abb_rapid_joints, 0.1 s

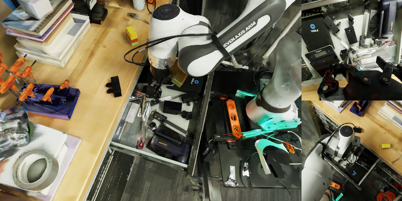R joints 13 -7 -10 -141 0 137 27, 471 27 365, 2 3 -100, 42 91 3, 83. Camera 466 479 1037, 4 -51 -86, -100 -8 0
MoveAbsJ [12.7,-6.5,-10.0,-141.4,-0.1,137.3,26.9], vmax, fine, tool0;
g_MoveTo 82.8;

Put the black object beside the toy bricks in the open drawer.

MoveAbsJ [11.7,1.5,-9.6,-122.3,-0.3,124.8,50.6], vmax, fine, tool0;
g_MoveTo 84.4;
